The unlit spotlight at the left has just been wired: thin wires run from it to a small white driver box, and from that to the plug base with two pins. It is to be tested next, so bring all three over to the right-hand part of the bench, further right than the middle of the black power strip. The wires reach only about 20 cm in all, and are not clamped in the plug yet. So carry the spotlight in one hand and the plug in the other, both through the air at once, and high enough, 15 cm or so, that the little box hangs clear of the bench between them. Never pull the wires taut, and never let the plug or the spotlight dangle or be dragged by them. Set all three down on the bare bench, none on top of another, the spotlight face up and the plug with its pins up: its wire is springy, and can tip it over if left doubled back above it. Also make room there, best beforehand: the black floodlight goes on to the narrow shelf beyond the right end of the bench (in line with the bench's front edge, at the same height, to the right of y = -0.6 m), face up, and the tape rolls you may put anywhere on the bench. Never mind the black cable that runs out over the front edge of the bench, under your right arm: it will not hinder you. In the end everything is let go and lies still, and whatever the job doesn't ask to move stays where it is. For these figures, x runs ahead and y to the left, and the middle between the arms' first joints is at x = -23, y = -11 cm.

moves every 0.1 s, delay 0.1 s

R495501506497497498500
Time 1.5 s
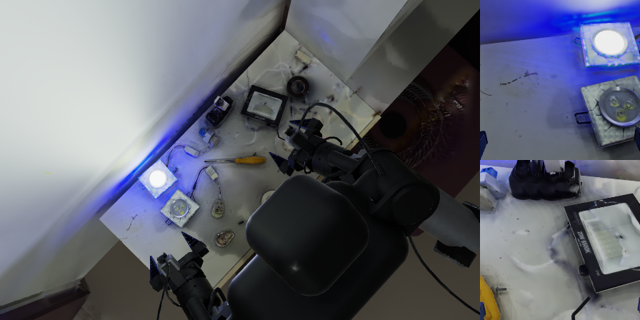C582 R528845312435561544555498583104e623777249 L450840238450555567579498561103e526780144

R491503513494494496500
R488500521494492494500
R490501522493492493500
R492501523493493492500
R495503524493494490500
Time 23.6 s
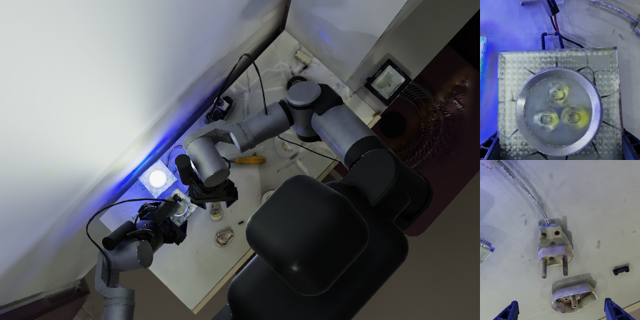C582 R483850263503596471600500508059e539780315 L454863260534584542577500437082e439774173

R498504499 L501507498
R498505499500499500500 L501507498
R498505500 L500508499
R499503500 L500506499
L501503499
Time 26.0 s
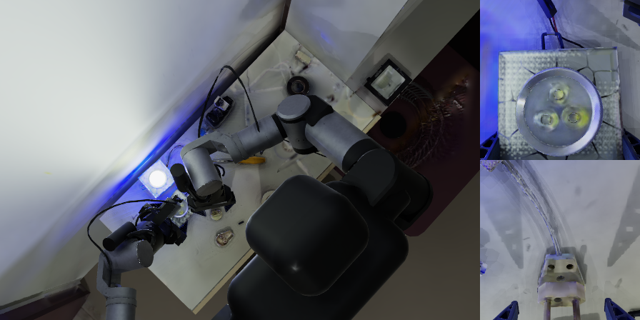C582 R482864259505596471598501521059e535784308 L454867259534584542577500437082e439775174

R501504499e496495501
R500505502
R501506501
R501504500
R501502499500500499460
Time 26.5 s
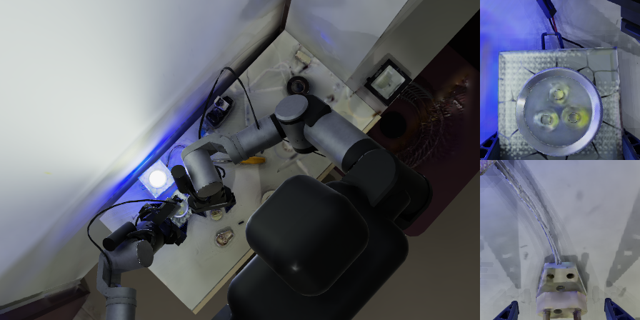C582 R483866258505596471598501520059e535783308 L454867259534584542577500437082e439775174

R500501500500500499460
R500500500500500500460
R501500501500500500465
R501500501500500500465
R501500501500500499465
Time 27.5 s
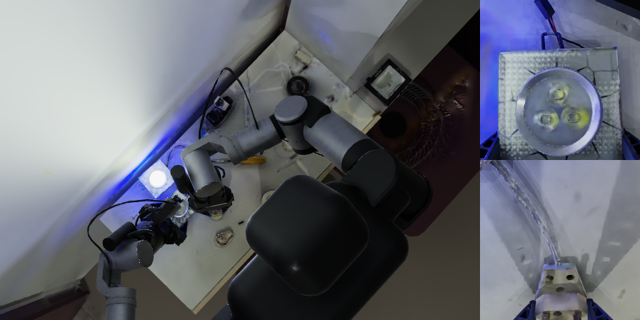C582 R483867258506596471598500521036e534783308 L454867259534584542577500437082e439775173

R500484500 L500484500
R499472501 L500471501
R499463501 L499461502
R498456500 L499454503
R499454501 L500452503
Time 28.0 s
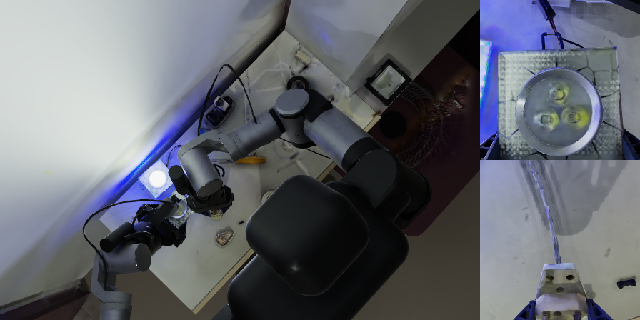C582 R483854258507595471598499521036e534779311 L454855259535584542578499437082e437769171

R502455504 L504452506
R506456507 L507453508
R511458510 L513455511
R515459512 L516457514
R509476508 L510474509
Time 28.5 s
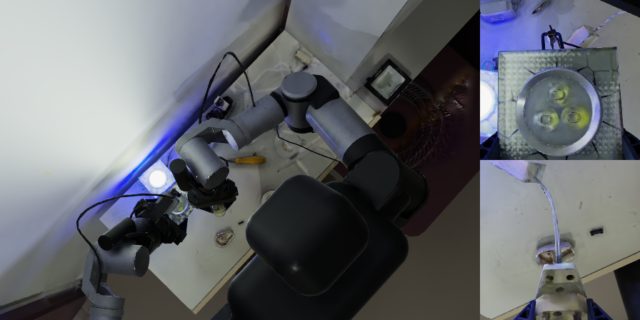C582 R487832261507595471598499521036e535772318 L458833262535584542578499437082e433759170

R502492503 L502490504
hold
hold
hold
hold
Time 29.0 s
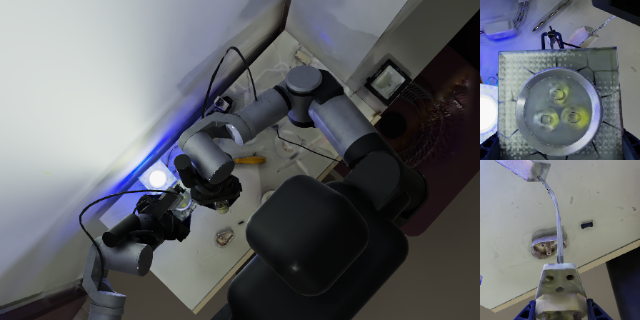C582 R488828262507596471598500521036e536770321 L460828264535584542577500437082e432757171

hold
hold
hold
hold
hold
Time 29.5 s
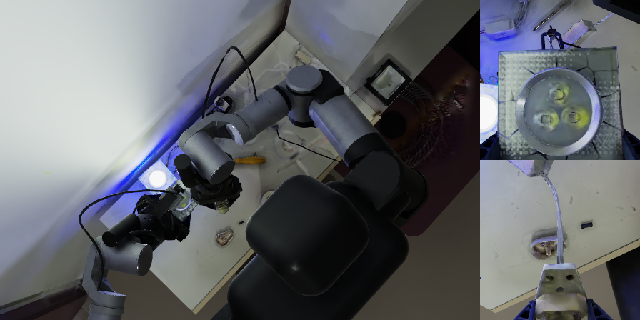C582 R489828262507596471598500521036e537770321 L460828264534584542577500437082e432757172

hold
R507500505500502500490 L507500505
R513500510500504500490 L514500511500501500490
R521500515500506501490 L525500517500504499490
R525499516500507501490e533493521 L529500521500504499490
R528499518500508500490e536491521 L531500523501504499490
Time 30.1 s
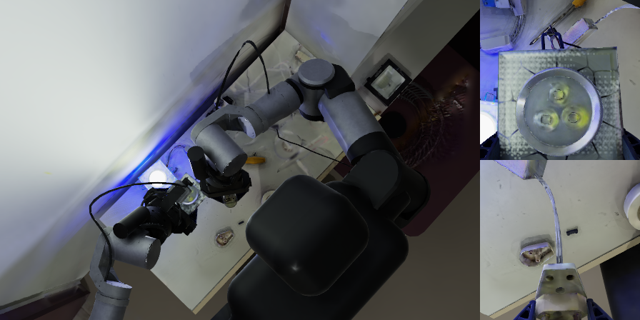C582 R496828268504596471599500512036e547769326 L467828270535584541576500435082e431761179

R528500518500507500490 L530500522501504500490
R528500518500508500490 L530500521500504500490
R528499518500508501490 L530500522500504500490
R528499518500507501490 L529501522500503500490
R528499517499508500490 L529501522500503500490
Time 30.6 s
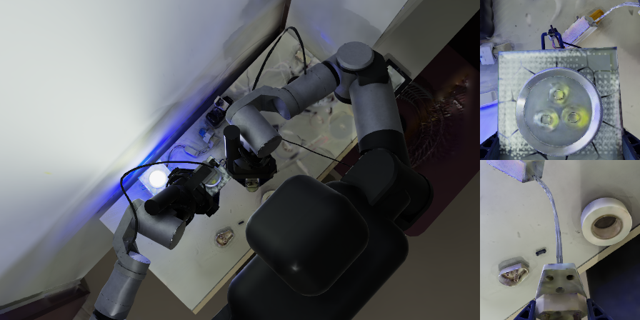C582 R511828278500596471600500499036e567765334 L482828281538584539572501430082e433768195

R527499518499508500490 L529500522499503500490e512515533
R528500519500508500490 L529500522499503500490e514514533
R528500518500508501490 L529500523500503499490
R528499518500508501490 L528501523500504499490
R528499518500508500490 L528502522500503500490
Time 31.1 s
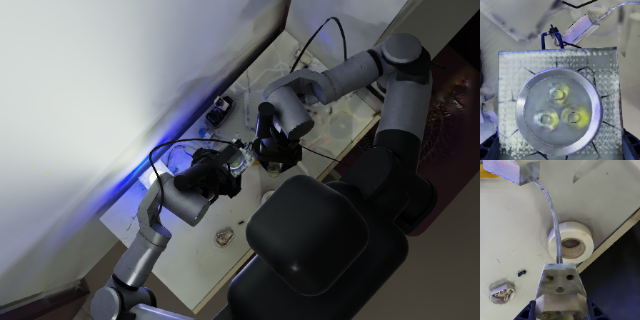C582 R524828287496596471599500485036e587757335 L495828292540584537568500427082e439773210

R527500518500507500490 L528501522500503500490
R528500519500507500490 L529501521500504500490
R528500520500508500490 L528501522500503500490
R526500518500508500490e528465487 L527501520499503500490
R525500517500507500490e521465488 L525502519
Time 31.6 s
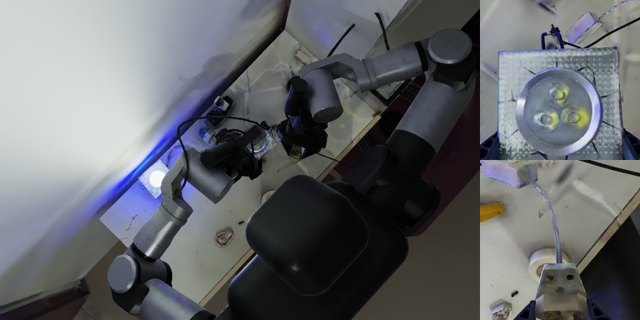C582 R540828298491596472595500470036e606739330 L511828304542584535563500423082e448774226

R522501515500506500490 L522503517500502500490
R521503514501506499490 L520504515500502500490
R520506513500506500490 L519506515500502500490
R519508513500505500490 L520508515500502500490
R521515514500505499490 L521515513500502500490
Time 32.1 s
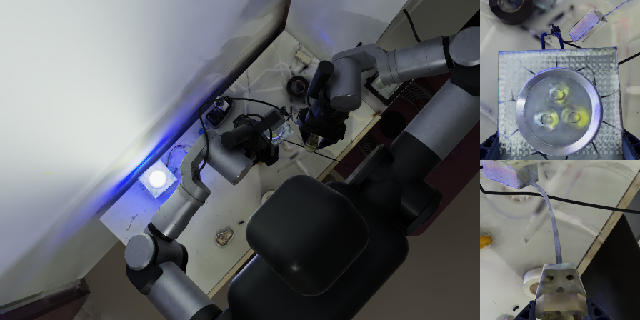C582 R550830304488596473592500461036e611725326 L521830312544584533561500421082e456775235

R521519512500505499490 L521520513500502500490
R519525509500504499490 L516526508
R514528505 L512529504e511502506
R508532500 L509534499e508504502
R507534498 L507536497
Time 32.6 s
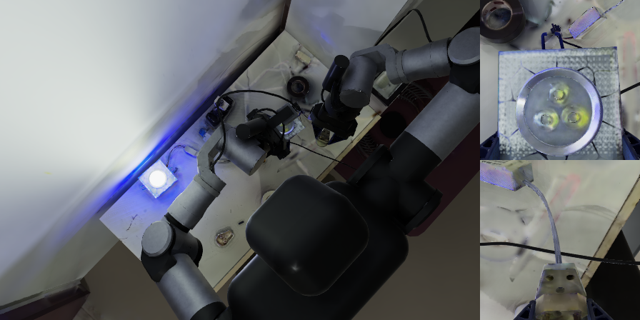C582 R557840308488596474590500457036e613726325 L528840316544584533560500420082e463777239

R504535494 L505536493
R502533492 L503535489
R500520494 L502522492
R499517495 L501519493
R499519496 L501518495e500501499
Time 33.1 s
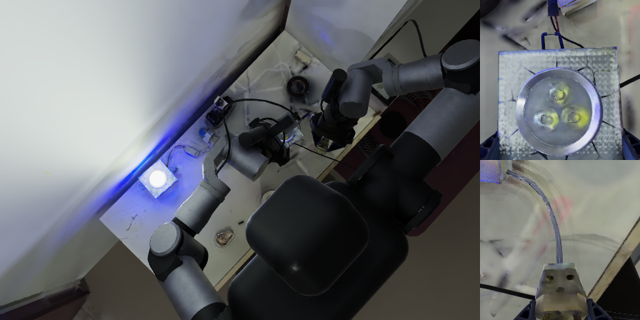C582 R559856305488596474590500457036e616742324 L530855313544584533559500420082e466782237

R499518493 L501521492e500501499
R499512497 L499514495
R499510498 L499511497
R499510499 L499511497
R499509499 L499511497
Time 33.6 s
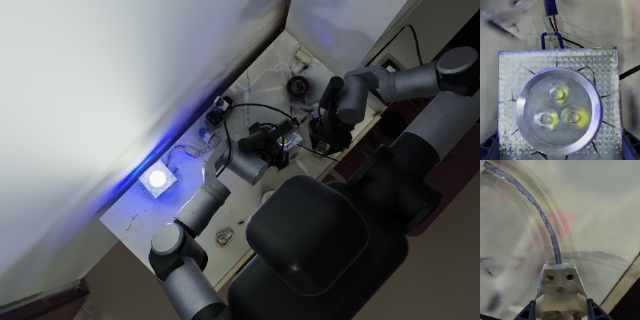C582 R559862303488596473590499457036e616749323 L529862311544584533560500420082e466782236

R498508499 L501508498
R499507500 L502507498e501497503
R499506500 L502507498e500497503
R499506500 L499507499
R499506499 L499506499
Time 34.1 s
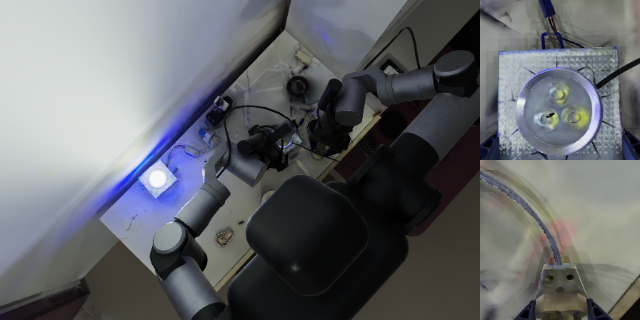C582 R558865302488596473590499456036e615752322 L529865310544584532559500420082e467782236

R499504499 L501504499
R499502500 L503503498
L503502499
L503501499
L502501499
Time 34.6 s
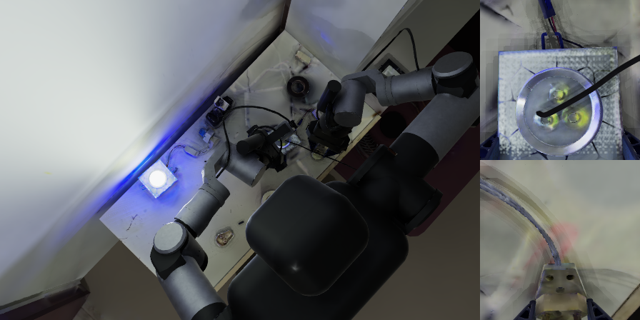C582 R558866302488596473590499456036e615754322 L529867310544584532560500420082e467783236

L502501499
hold
hold
hold
hold
hold
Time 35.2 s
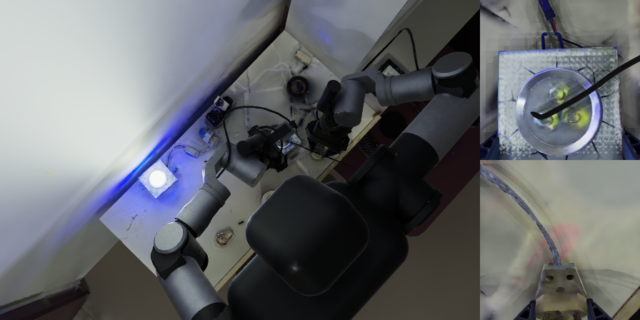C582 R558866302488596473590499456036e615754322 L529867310544584532559500420082e467783236

hold
hold
R500500500500500500521 L500500500500500500517
R500500500500500500521 L500500500500500500517
R500500500500500500519 L500500500500500500515
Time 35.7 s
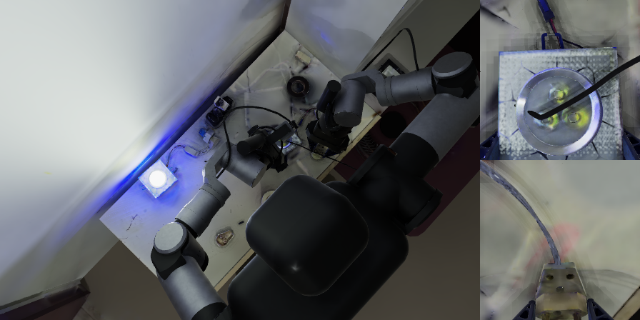C582 R558866302488596473590499456044e615754322 L529867310544584532559500420089e467783236

hold
hold
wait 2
R501493502 L497493498
R502486504 L494485496
R503476507 L489473494
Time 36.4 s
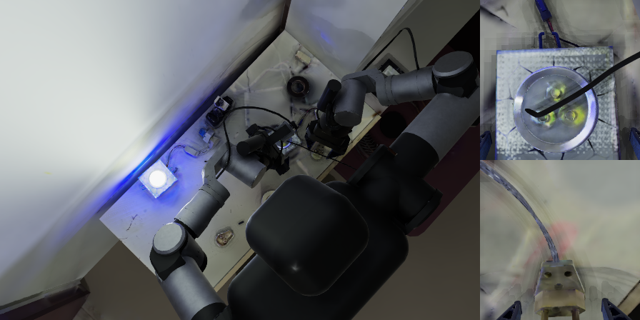C582 R558865303488596473590499456056e615751323 L529865309544584532560499420097e465782236

R503469508 L487466493
R503464510 L485459491
R504463511 L485455489
R502478507 L491471494
R500493502 L498489500
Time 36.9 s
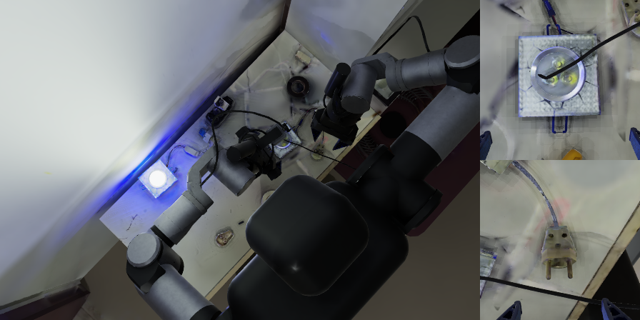C582 R560849308488596474590499457056e615735325 L521847305544584532560500420097e454776232

R500499498
hold
hold
hold
hold
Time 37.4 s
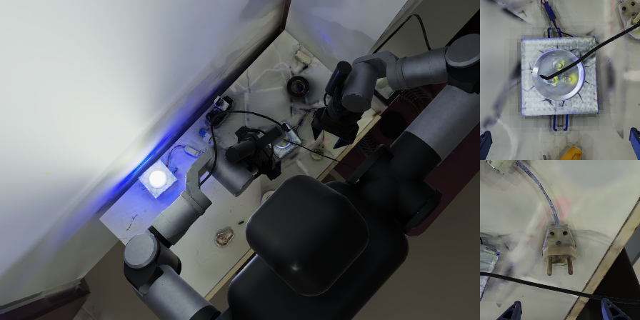C582 R560849307488596474590499457056e615734325 L521847304544584532559500420097e453775232

hold
hold
hold
hold
hold
